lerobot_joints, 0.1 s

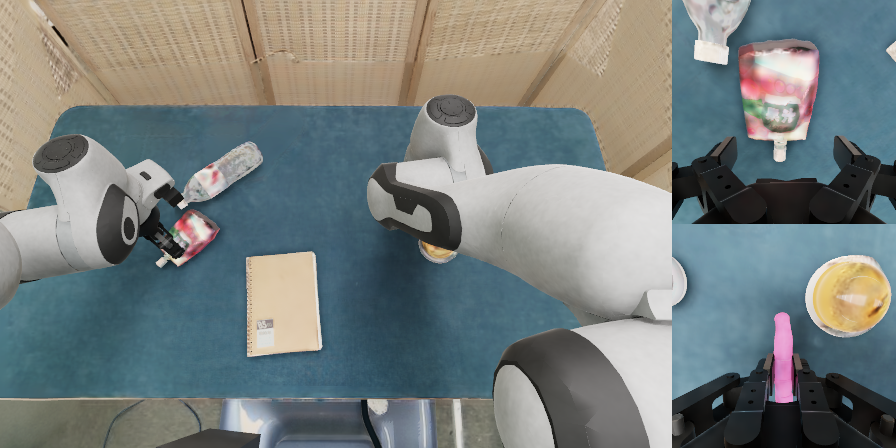R joints 6 28 5 -116 -5 144 47, 589 -139 64, 0 0 -100, -98 -20 0, 15. L joints 11 9 4 -143 -2 152 6, 454 369 85, -1 -1 -100, -57 -82 1, 85. Camera 214 -11 851, 37 4 -93, 10 -100 0
{"right_j1.pos": 5.7, "right_j2.pos": 28.3, "right_j3.pos": 5.3, "right_j4.pos": -116.3, "right_j5.pos": -4.8, "right_j6.pos": 144.3, "right_j7.pos": 47.5, "right_grip.pos": 17, "left_j1.pos": 10.7, "left_j2.pos": 9.1, "left_j3.pos": 4.1, "left_j4.pos": -143.4, "left_j5.pos": -1.8, "left_j6.pos": 151.9, "left_j7.pos": 5.6, "left_grip.pos": 100}

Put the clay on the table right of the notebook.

{"right_j1.pos": 5.6, "right_j2.pos": 28.3, "right_j3.pos": 5.4, "right_j4.pos": -116.2, "right_j5.pos": -4.6, "right_j6.pos": 144.3, "right_j7.pos": 47.3, "right_grip.pos": 0, "left_j1.pos": 11.4, "left_j2.pos": 9.1, "left_j3.pos": 4.2, "left_j4.pos": -143.1, "left_j5.pos": -1.9, "left_j6.pos": 152.0, "left_j7.pos": 8.1, "left_grip.pos": 100}
